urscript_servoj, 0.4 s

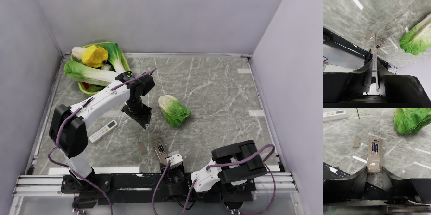R joints 100 100 24 16 68 58, 91 -33 18, 87 37 -32, 39 -92 0, 49. L joints -41 100 87 -78 6 -87, 209 65 163, -7 -7 -100, 73 -69 0, 14. Camera -191 19 969, 51 -3 -86, -1 -100 3
servoj([1.7508, 1.7460, 0.4116, 0.2773, 1.1793, 1.0150]) # right
rq_move(110) # right
servoj([-0.7131, 1.7446, 1.5152, -1.3579, 0.1003, -1.5222]) # left
rq_move(214) # left

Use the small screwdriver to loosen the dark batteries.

rq_move(142) # right
servoj([-0.7480, 1.8225, 1.5377, -1.3238, 0.2990, -1.5585]) # left
rq_move(255) # left
